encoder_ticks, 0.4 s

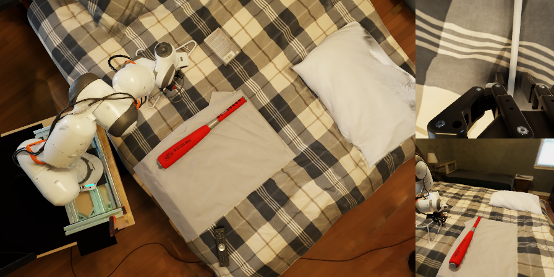R joints 20 54 11 -105 -25 157 13, 504 329 -2, 0 0 -100, -60 80 0, 28. Camera 519 -148 1475, 3 7 -100, 94 -33 0
2275,2667,2176,855,1761,3836,2192,28

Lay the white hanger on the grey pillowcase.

2276,2670,2176,858,1759,3837,2194,28
